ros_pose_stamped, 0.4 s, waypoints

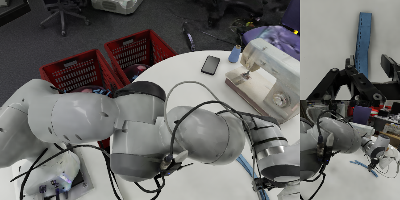R 630 -430 31, -3 1 -100, -93 38 3, 49. Camera 144 -432 843, 31 55 -77, 87 -49 0
pose: {position: {x: 0.6298, y: -0.4298, z: 0.0312}, orientation: {x: 0.559, y: -0.829, z: -0.011, w: 0.009}}
gripper: {position: 0.0491}

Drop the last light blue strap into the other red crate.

pose: {position: {x: 0.6362, y: -0.4300, z: 0.0128}, orientation: {x: 0.542, y: -0.841, z: -0.003, w: 0.000}}
gripper: {position: 0.0493}
